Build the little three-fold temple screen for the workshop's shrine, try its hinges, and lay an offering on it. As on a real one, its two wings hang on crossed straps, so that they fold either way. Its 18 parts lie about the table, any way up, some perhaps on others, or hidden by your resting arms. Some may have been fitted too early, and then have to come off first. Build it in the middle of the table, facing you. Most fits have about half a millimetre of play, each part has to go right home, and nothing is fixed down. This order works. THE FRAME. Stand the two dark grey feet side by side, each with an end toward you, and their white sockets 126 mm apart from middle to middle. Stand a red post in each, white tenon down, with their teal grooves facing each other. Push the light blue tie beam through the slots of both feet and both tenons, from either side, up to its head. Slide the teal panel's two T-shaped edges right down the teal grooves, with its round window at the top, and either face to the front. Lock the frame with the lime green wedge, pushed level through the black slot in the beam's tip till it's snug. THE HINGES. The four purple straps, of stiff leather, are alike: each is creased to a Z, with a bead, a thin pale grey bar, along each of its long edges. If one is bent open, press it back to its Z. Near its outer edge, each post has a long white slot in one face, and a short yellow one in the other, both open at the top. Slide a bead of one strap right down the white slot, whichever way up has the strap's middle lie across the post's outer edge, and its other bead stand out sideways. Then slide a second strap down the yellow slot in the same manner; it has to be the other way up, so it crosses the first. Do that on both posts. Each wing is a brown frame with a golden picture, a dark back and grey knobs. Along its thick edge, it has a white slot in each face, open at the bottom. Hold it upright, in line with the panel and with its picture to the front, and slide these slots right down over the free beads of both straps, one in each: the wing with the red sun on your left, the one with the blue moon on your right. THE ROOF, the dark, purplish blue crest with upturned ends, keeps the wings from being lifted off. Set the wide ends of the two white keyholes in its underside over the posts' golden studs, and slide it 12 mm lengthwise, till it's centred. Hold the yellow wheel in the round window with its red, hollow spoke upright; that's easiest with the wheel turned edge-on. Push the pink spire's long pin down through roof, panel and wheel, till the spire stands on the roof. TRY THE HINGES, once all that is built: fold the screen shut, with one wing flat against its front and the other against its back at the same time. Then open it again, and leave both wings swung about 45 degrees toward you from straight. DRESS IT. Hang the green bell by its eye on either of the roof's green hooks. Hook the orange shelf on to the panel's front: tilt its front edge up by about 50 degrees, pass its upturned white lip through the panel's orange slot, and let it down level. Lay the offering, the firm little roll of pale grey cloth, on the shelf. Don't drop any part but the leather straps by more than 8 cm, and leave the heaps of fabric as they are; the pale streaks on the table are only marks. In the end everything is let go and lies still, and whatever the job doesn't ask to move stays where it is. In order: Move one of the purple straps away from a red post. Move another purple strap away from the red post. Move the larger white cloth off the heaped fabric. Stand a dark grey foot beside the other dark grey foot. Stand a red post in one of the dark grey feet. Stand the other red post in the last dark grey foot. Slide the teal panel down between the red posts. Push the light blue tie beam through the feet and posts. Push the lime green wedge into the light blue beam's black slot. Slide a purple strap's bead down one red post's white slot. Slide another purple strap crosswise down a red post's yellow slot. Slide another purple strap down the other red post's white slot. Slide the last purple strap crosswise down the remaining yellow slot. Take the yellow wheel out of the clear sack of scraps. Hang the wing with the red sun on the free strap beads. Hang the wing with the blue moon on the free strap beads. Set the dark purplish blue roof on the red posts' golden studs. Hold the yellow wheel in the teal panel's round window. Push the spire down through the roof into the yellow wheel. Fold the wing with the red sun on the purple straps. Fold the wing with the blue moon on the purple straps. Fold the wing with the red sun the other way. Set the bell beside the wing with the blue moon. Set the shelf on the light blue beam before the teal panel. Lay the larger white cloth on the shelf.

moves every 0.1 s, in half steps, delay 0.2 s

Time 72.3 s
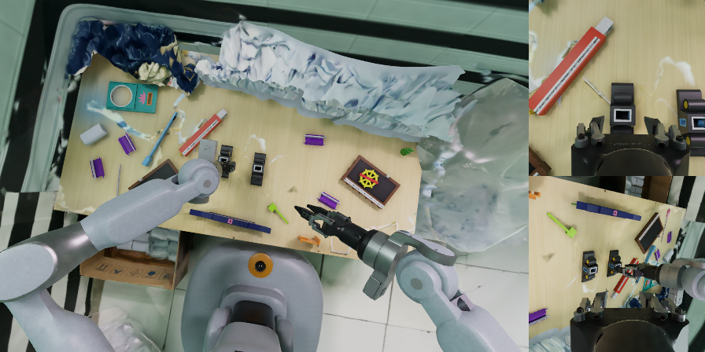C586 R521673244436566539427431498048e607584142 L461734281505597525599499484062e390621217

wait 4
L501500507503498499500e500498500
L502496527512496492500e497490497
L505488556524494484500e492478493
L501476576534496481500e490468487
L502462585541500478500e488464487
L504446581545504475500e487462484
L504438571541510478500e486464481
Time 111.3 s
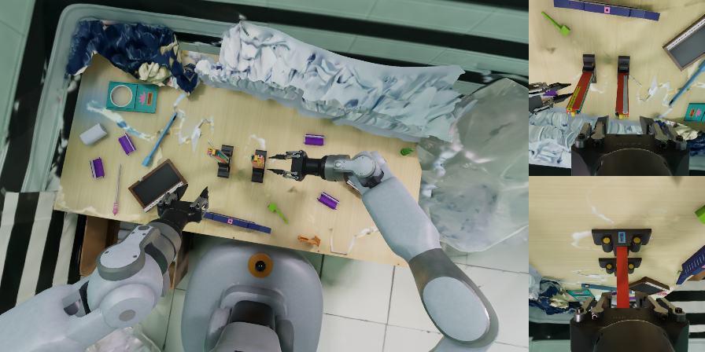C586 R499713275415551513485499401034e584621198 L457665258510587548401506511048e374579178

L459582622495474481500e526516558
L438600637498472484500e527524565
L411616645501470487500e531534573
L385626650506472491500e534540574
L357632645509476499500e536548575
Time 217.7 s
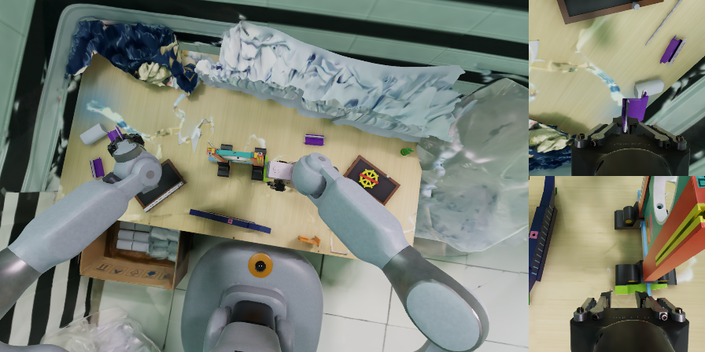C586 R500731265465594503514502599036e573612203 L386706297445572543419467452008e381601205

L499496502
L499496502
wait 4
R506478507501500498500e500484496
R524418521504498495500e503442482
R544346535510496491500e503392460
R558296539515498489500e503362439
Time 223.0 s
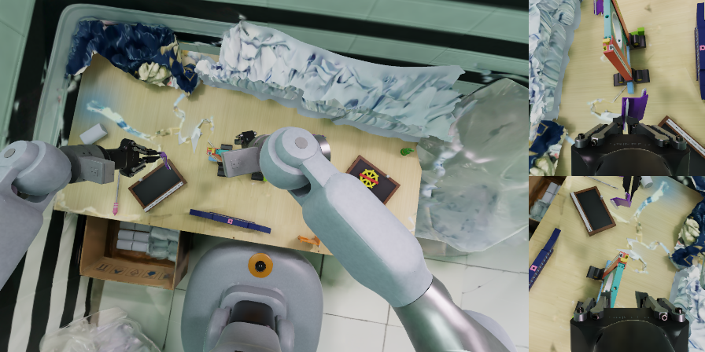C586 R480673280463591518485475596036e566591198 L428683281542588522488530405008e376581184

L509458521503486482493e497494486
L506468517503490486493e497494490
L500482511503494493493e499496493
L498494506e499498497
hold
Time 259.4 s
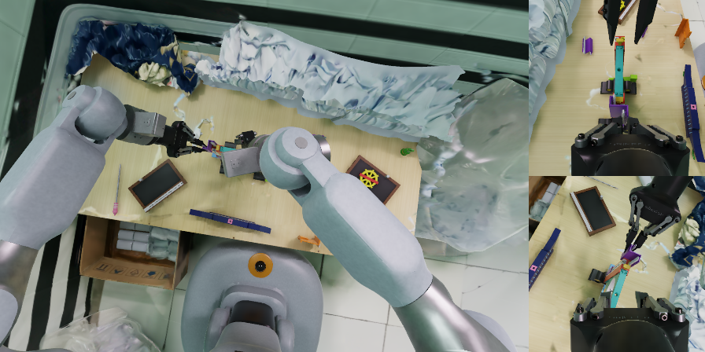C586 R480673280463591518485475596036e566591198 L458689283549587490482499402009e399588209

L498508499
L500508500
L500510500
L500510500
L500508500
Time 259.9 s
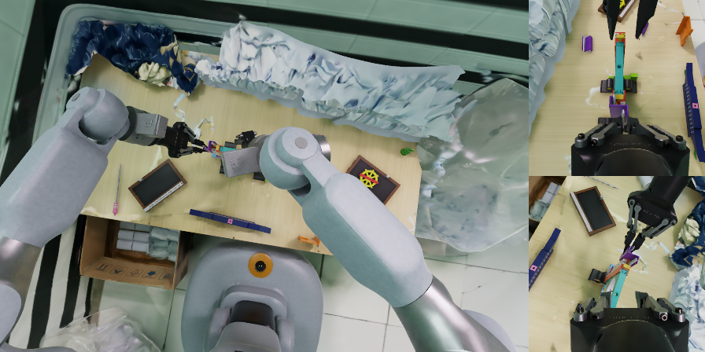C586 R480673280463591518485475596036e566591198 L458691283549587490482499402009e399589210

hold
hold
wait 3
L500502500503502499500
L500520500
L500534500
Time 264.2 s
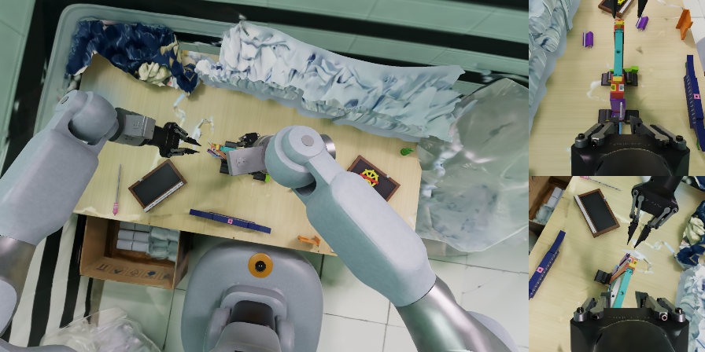C586 R489676275459591508492488599036e568591196 L452694284551586491481501402017e395592210

R582510495485518505500e526498483
R518502499
hold
hold
hold
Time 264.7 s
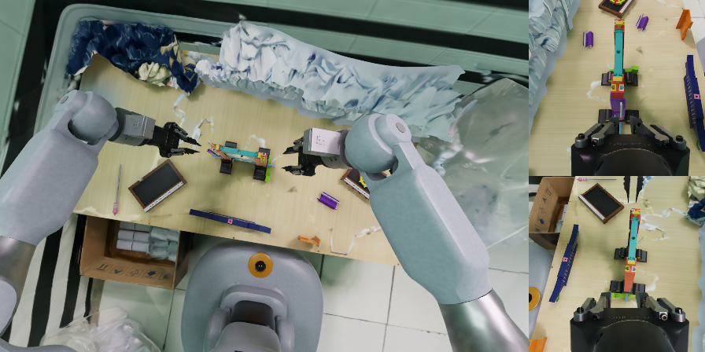C586 R510679273454589500508504600036e579593191 L452693284551586491481501402017e395592210

R510514497494504504500e507514503
R543554496483514515500e529548508
R591612488469526528500e559594509
R638668470458538535500e580634500
R668706443454548533500e585654483
R677714415454550529500e582650462
R673700393459546522500e568636450
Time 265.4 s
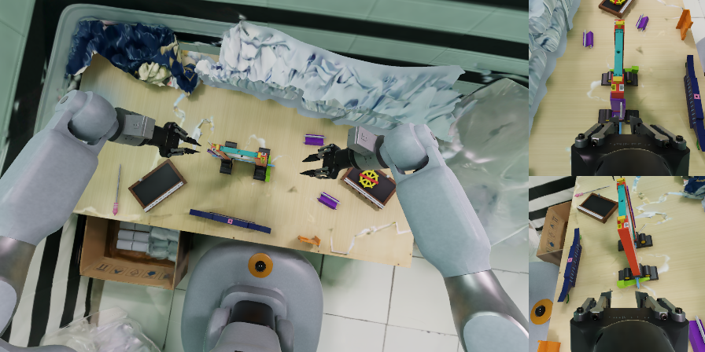C586 R533707267433573492526534590036e590612190 L452693284551586491481501402017e395592210

R644660397469536513500e551604449
R592602423480522507500e530562465
R537542468492510503500e510526485
R507510492
hold
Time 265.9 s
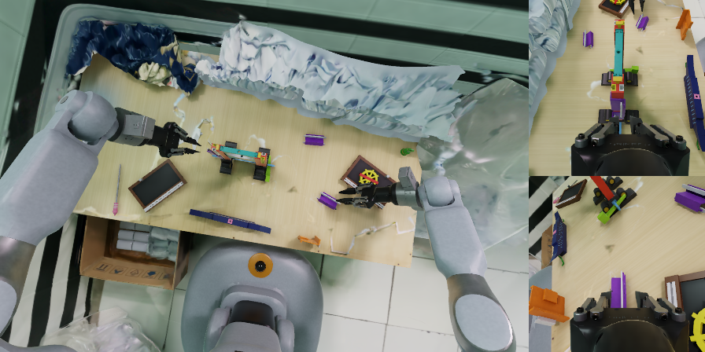C586 R562740246423563495542557570036e602635181 L452693284551586491481501402017e395592210

hold
hold
R495504502500500500481
R487510501500500500481
R481516499500500500487
R478516495
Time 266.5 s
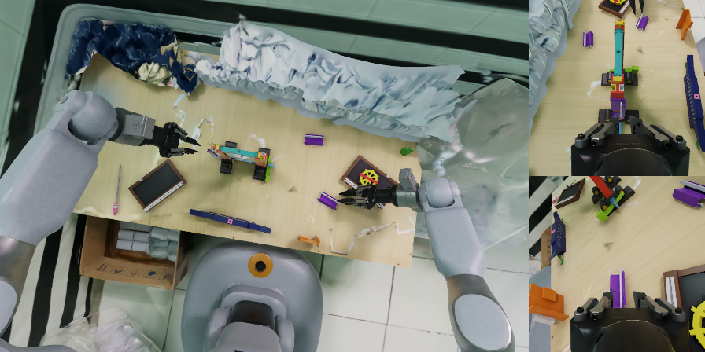C586 R561741247423563496543557570020e602636182 L452693284551586491481501402017e395591210

R480514496e490496513
R487508499e488492514
R495510496
R494508498
R492508499
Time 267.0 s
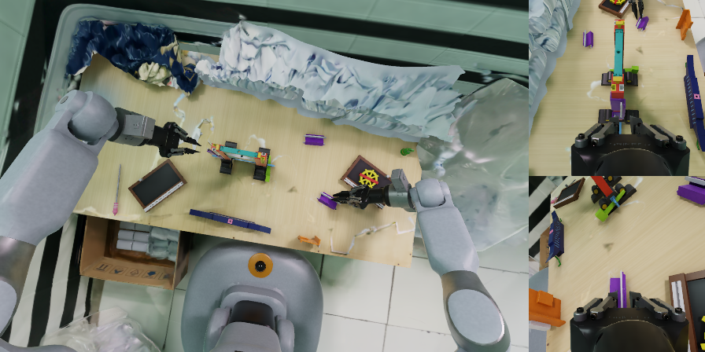C586 R558744246422563496543557570017e601636183 L452693284551586491481501402017e395591210

R490508498
R490508498
R490508498e490494513
R493506497e488492513
R500506494499498497483
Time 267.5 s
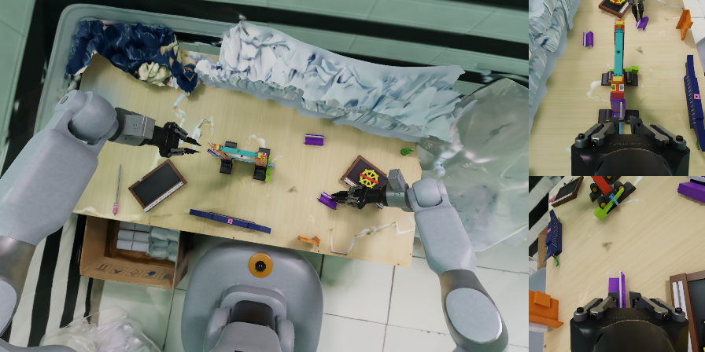C586 R556745247422563497543557570017e600636184 L452693284551586491481501402017e395591210

R501502498501500498483
R498500499500500500492
R499500497500500500493
R501500498500500500493
R501500498500500500493
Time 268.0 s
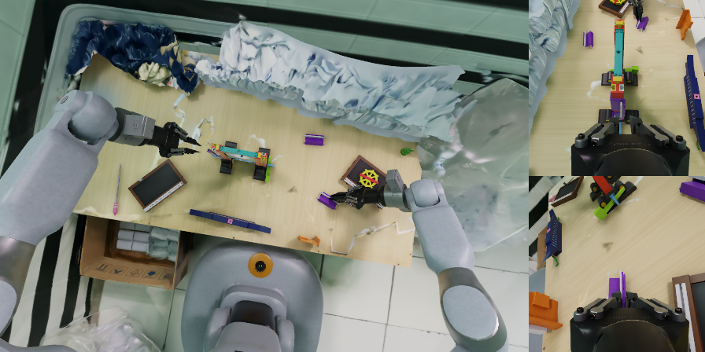C586 R555745246423563496543557571008e599633185 L452693284551586491481501402017e395591210

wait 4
R494478509e500488500
R476418527499502502493e508452490
R453350541e515414478
R440308542e519394464
R440316525504498500493e517402459
R458372509504496500493e511434468
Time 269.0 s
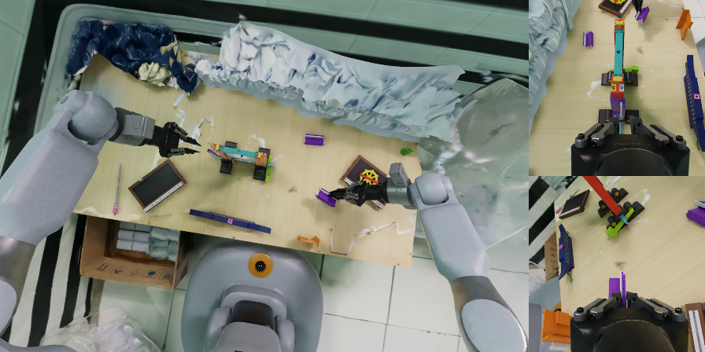C586 R548721251422563496544558569008e601623182 L452693284551586491481501402017e395591210

R478442502e504472484
R494488498
hold
hold
hold
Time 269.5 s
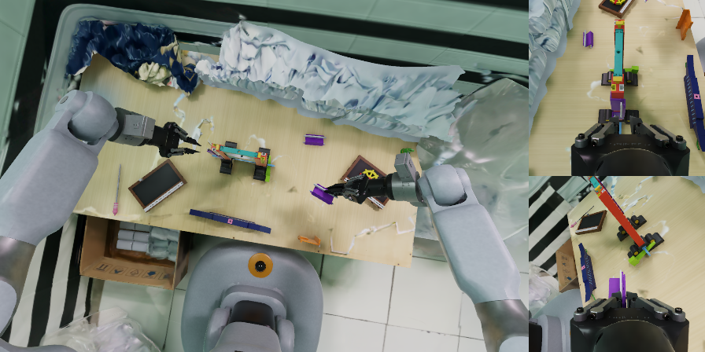C586 R543705253423563496543557571008e603612177 L452693284551586491481501402017e395591209

L511464505499498502500e500492496
L535394510498494506500e502474486
L547366513500494504500e503470482
L535418510e503482488
L510482502
L498506499
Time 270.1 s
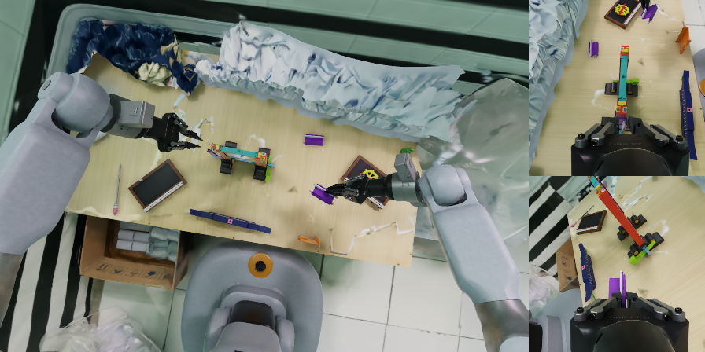C586 R543705253423563496543557570008e603612177 L458674285548587492485500401017e395587207

L498504499
hold
hold
L535500499509510510500e523482501
L606496494531528534500e580442496
L663486482551546551500e623410483
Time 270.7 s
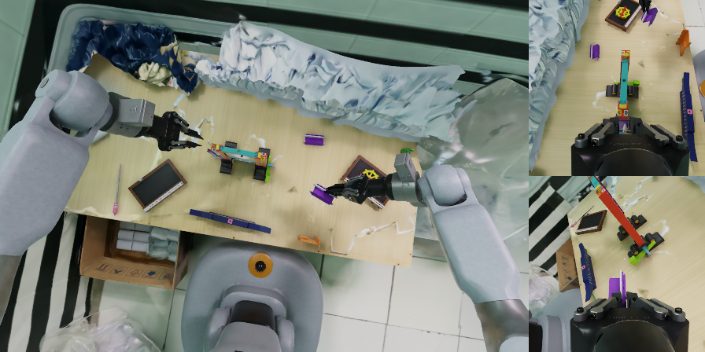C586 R543705253423563496543557570008e603612177 L458676286545589493484501401017e399584206

L641482471544544540500e605424476
L559496477519520516500e545466484
L506502491
hold
hold
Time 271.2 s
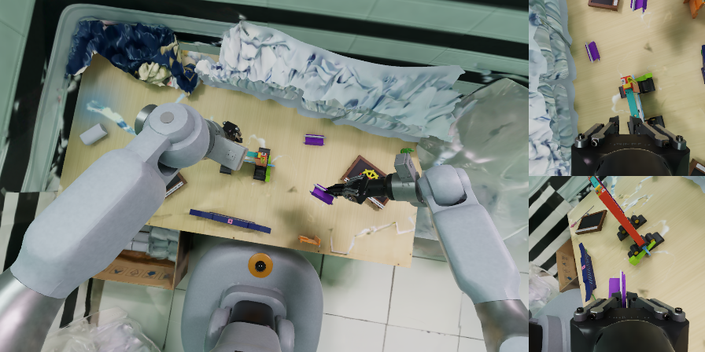C586 R543705253423563496543557570008e603612177 L482675283521597512458520412017e415573204

hold
R502498505503498497493e500496500
R507496516513492490493e495488502
R512486533525484480493e490474504
R518472552537476472493e482460508
R521452571548468466493e475448509
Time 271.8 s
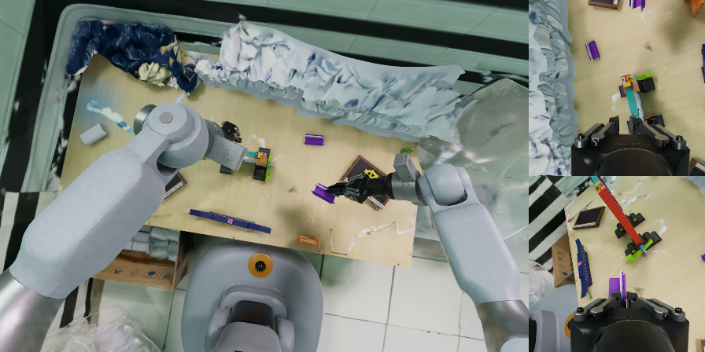C586 R545706255428570497542547577008e602609178 L482674283521597512458520412017e415573204

R525434586555462460493e468438509
R525410599559456455493e464432505
R523386609563452452493e459426500
R514358614565448451493e455420495
R508336609564446448493e453418487
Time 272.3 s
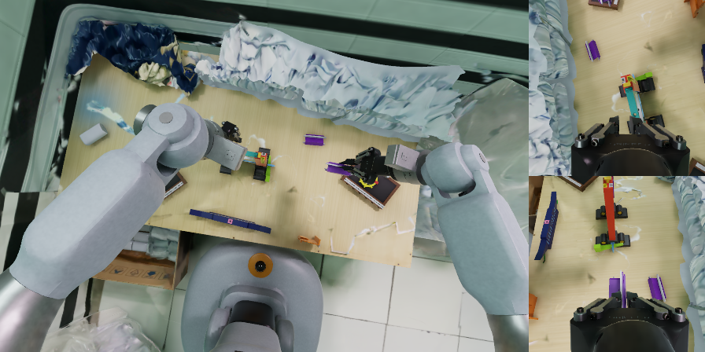C586 R553689277458589515515490598008e594595178 L482674283521597512458520412017e415573204

R495320597562444448493e452418480
R482312581558444448493e450420475
R473314562550448447493e449424471
R466326542542452450493e450432469
R463340526536456454493e455440467
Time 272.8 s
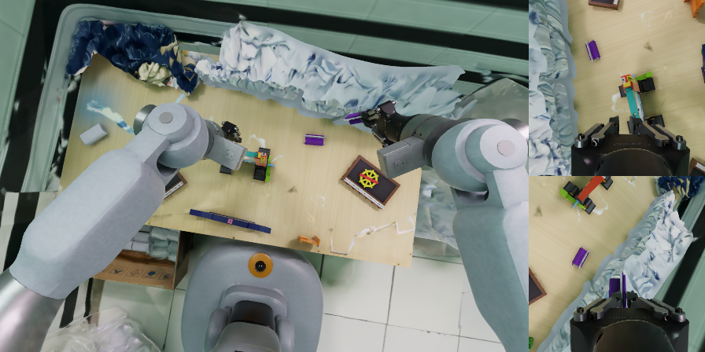C586 R553646300486586549451451572008e583577174 L482674283521597512458520412017e415573204

R469362513530464458493e462450467
R470390505521472465493e466460473
R474420500514480476493e473470481
R485448500510488487493e484482487
R496478498504496495493e494492493
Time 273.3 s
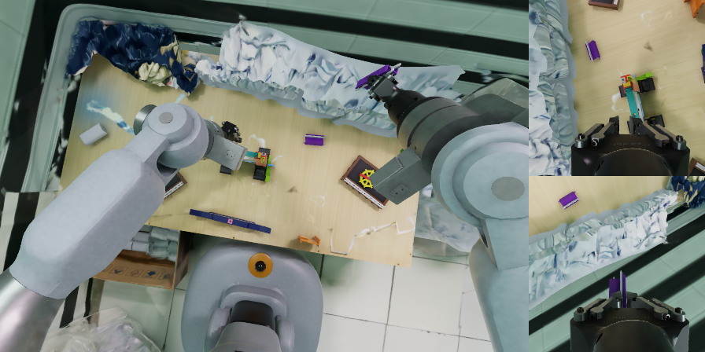C586 R545615304497576565418461541008e574565168 L482674283521597512458520412017e415573204

R498496499
hold
hold
hold
hold
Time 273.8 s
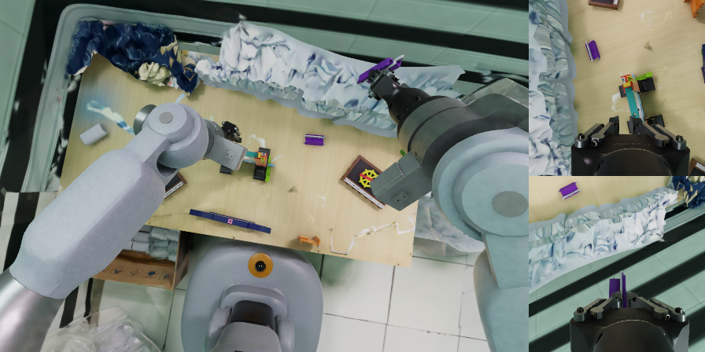C586 R545613304497575567416462539008e573563167 L482674283521597512458520412017e415573204

hold
R498498504e497500503
R501500513503498497493e498502506
R503500525508496497493e501506507
R505506536512494496493e504510510
R505506545517492494493e505512513
R502510548518490492493e507516516
R494514552519486490493e507518520
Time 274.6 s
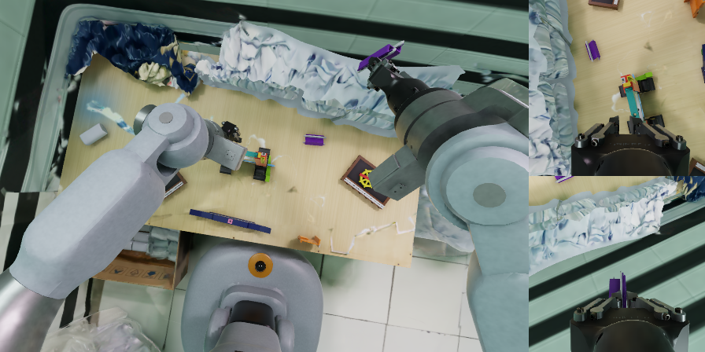C586 R545611312497567574413462531008e573565169 L482674283521597512458520412017e415573204

R486514555522482489493e508520523
R477520551522476488493e510524523
R466524547523470486493e510524523
R454532538521466485493e509526525
R443542524519460484493e511528526
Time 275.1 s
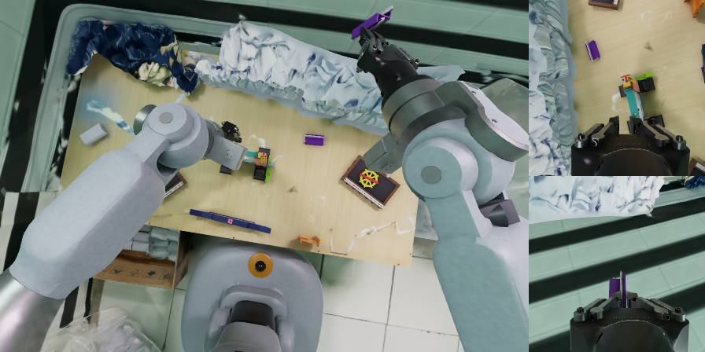C586 R539612326487550586405469504008e574570174 L482674283521597512458520412017e415573204

R432552509518456483493e512530524
R424566491514452482493e512530524
R416580472510448480493e510530523
R419592454506446481493e510532523
R422604436501444481493e510532523
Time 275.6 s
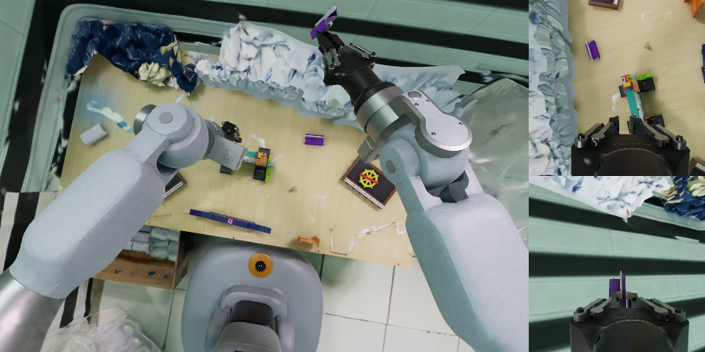C586 R518624326457540581410489458008e577576180 L482674283521597512458520412017e415573204

R431612420498444480493e509532521
R441618407495446481493e510530519
R455616399492448482493e508528516
R470614393488450482493e508528516
R484604396487454484493e507526514
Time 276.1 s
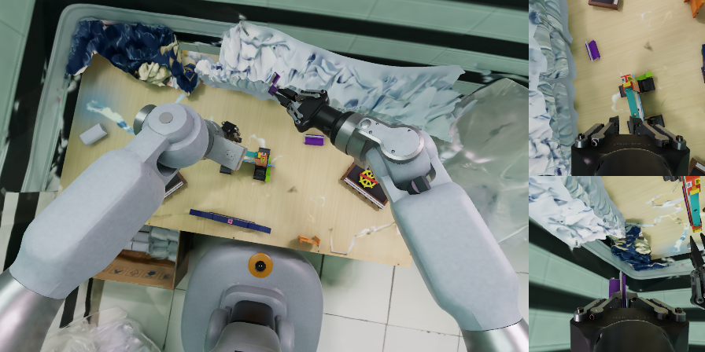C586 R500652303430552550444503418008e579583185 L482674283521597512458520412017e415573204

R494592403489460485493e506522511
R503578413490466487493e505518509
R506560427489474489493e506514507
R510546450492482493493e504512506
R505524472495490496493e503508503
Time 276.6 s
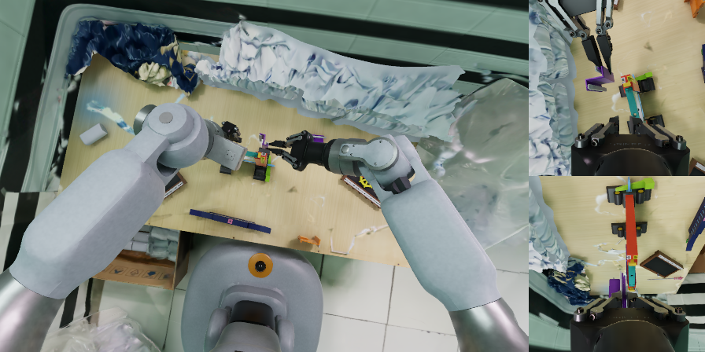C586 R498674279426565518477500403008e580588188 L482674283521597512458520412017e415573204

R505512489e502504501
hold
hold
hold
hold
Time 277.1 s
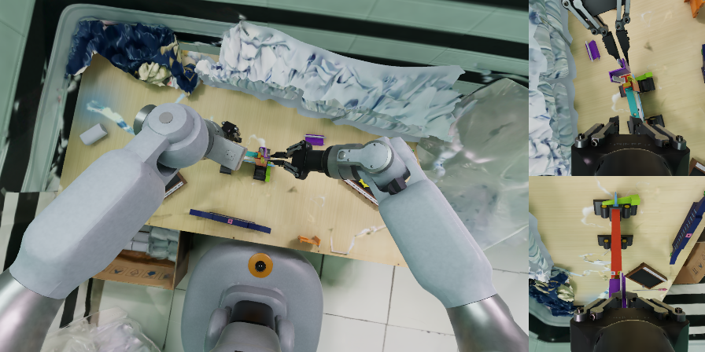C586 R499677275427567513481499402008e580589188 L482674283521597512458520412017e415573204

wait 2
R502502501499502497493
R502502501500504496493
R502504501
R501506498
R500510500
R500510500
R500512500
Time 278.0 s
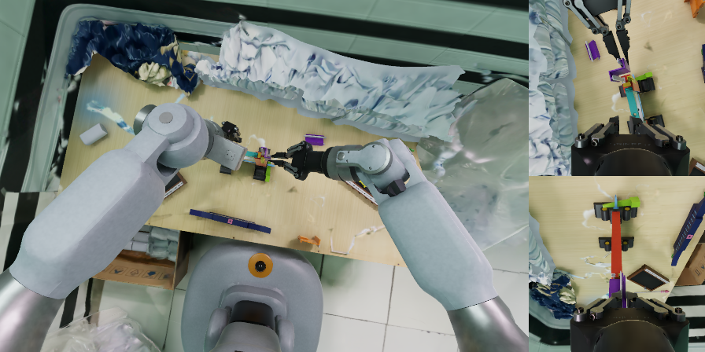C586 R499678275428568514479499402008e580589188 L482674283521597512458520412017e415573204

R500512500
R502512501
R502510501
R502506501
hold
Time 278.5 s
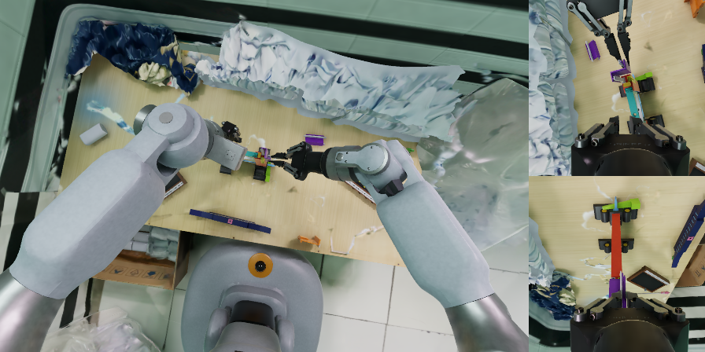C586 R499680275428568514479499402008e580590188 L482674283521597512458520412017e415573204

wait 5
R500502500500500500504
R500500500
R501510498
R501518498
R501524498
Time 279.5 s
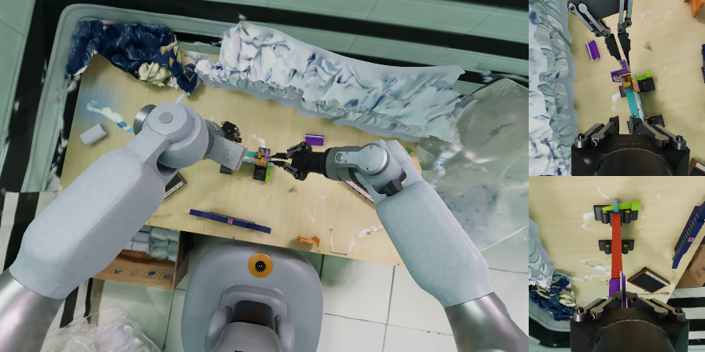C586 R499681275428568515479499402008e580590189 L482674283521597512458520412017e415573204

R501524498
R501524498
R501526498
R501516498
R501514498
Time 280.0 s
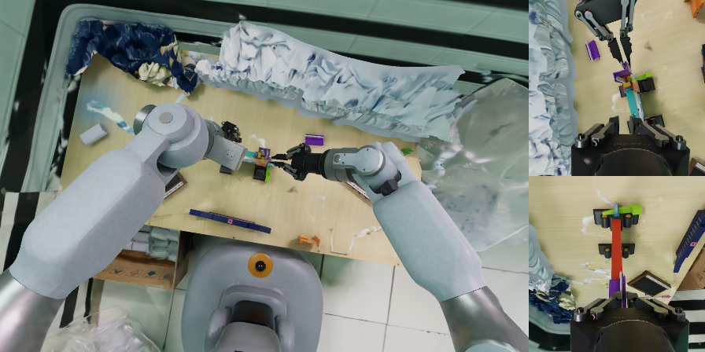C586 R499687275428568514479499402008e580592190 L482674283521597512458520412017e415573204

R500514500
R500516500
R500510500
R500508500
R500508500
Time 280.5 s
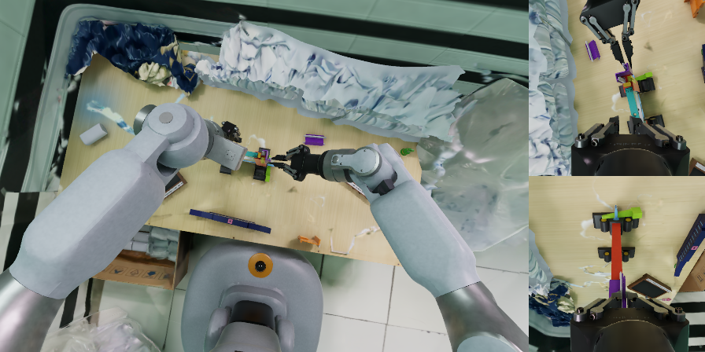C586 R499690275428568514479499402008e580594191 L482674283521597512458520412017e415573204

R500512500
R500512500
R501510498
R500504500
hold
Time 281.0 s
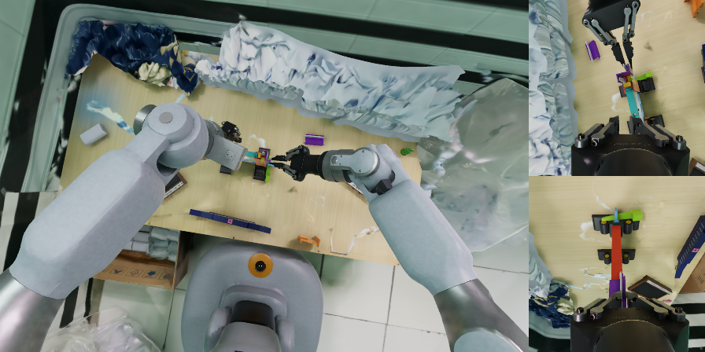C586 R499692275428568514479499402008e580595192 L482674283521597512458520412017e415573204

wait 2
R500502500501498498500
R502502501500498494500
R503532499
R501560498
R502552496
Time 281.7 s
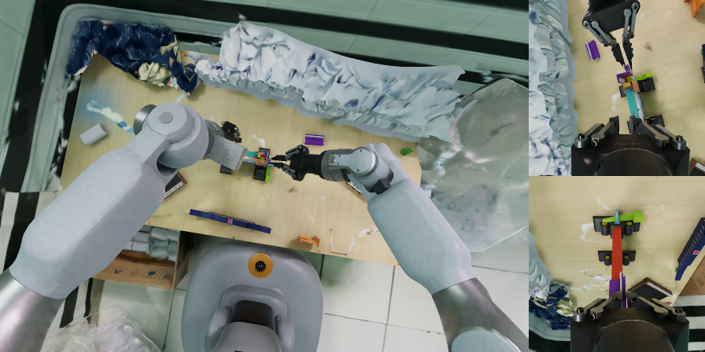C586 R499693275430570514480500402008e579596193 L482674283521597512458520412017e415573204

R501552498
R499560502501500503500
R501550498
R502548496
R500548500
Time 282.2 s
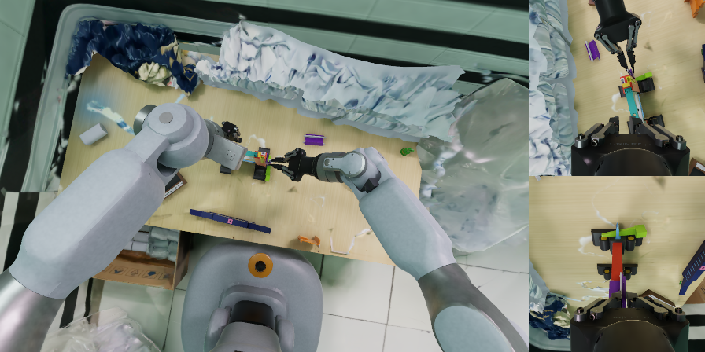C586 R500708275429569514480499402008e578603196 L482674283521597512458520412017e415573204

R501550498
R500540500
R500534500
R500528500
R500522500
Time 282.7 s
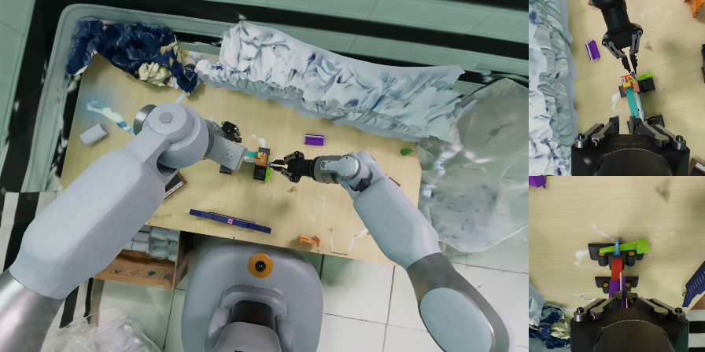C586 R500718275429569514480500402008e577609199 L482674283521597512458520412017e415573204

R499518502502500501500
R499514502
R500512500
R500510500
R500508500e507514499
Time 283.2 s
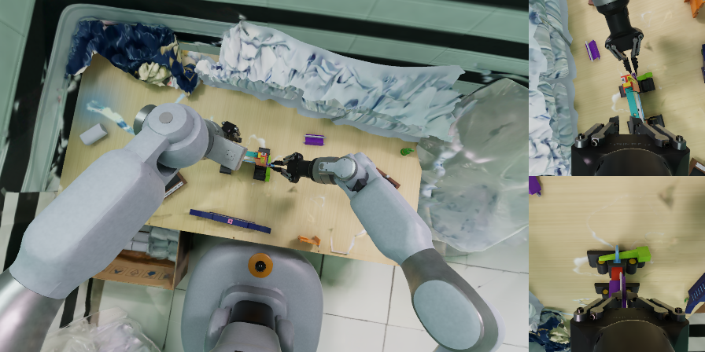C586 R499722275429569515480500402008e577612200 L482674283521597512458520412017e415573204

R502506501e507512499
R499502502
R499504502
R499504502
hold
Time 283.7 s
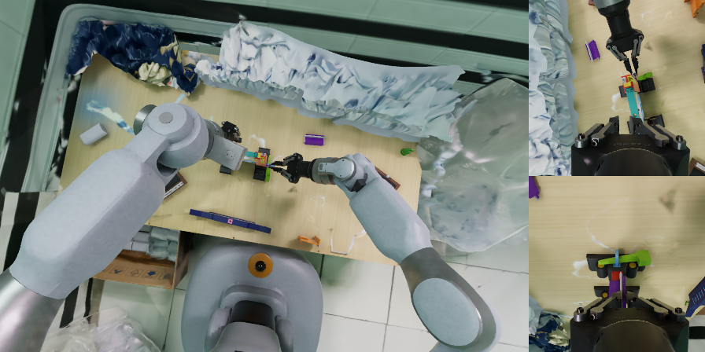C586 R500724275429569515480500402008e578614200 L482674283521597512458520412017e415573204

hold
hold
hold
R500500500500500500514
R500500500500500500509
R503498499500500500506
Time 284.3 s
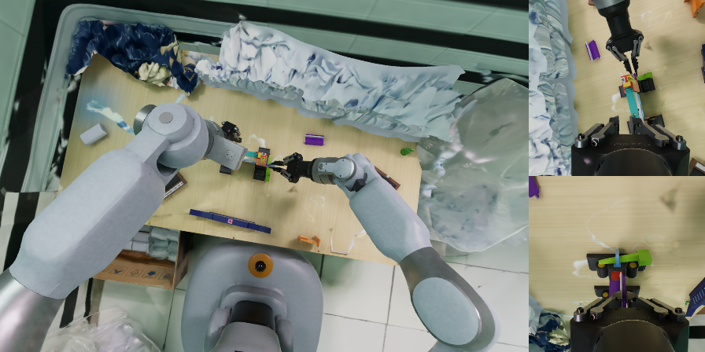C586 R499724275429569515480500402011e578614200 L482674283521597512458520412017e415573204

R502494501
R526472495
R549450492
R538462498
R509484499
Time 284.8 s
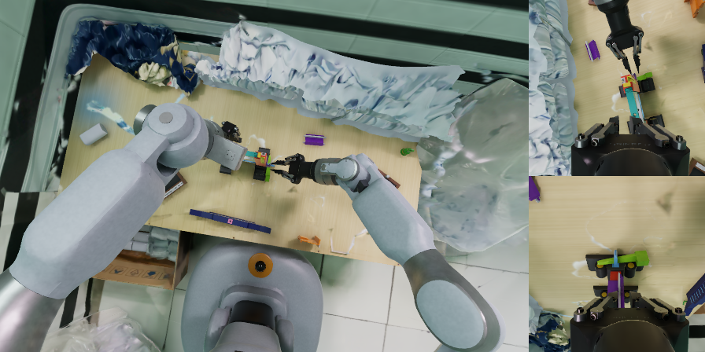C586 R504720274429569514480500402017e579612199 L482674283521597512458520412017e415573204

R496496494
R497496497
R499496497
R499496497
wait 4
R508490507500510504500e509494493
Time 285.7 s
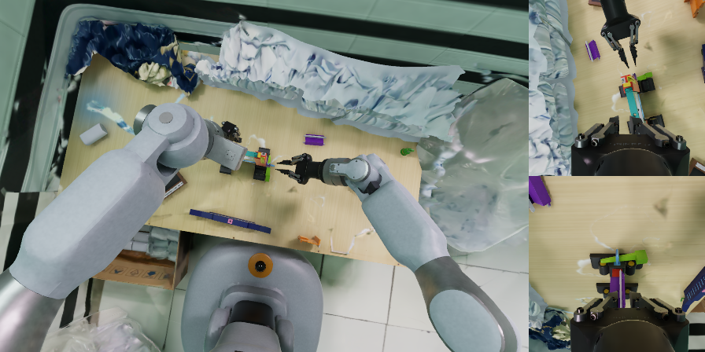C586 R506718274429569515480500402017e583609195 L482674283521597512458520412017e415573204

R528466527497534512500e531480472
R559444541494560519500e554468446
R581438539493570523500e565462431
R582452521490562520500e558468433
R557474504491542511500e537480452
R520488498496516505500e515490478
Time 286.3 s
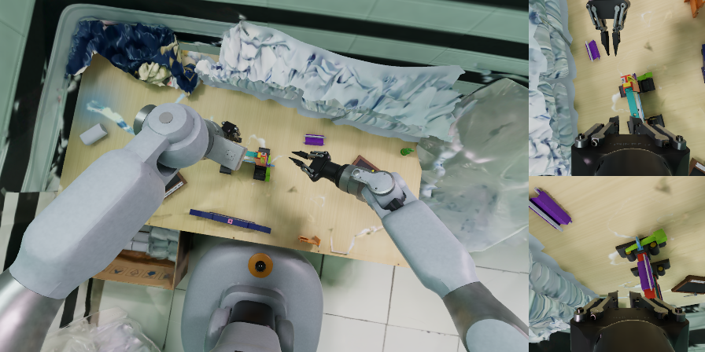C586 R521706283434559546437489424017e592604186 L482674283521597512458520412017e415573204

R502496496
hold
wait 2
R503502508500504500500e499502502
R512508529498514499500e492504510
R521520554495524496500e483506521
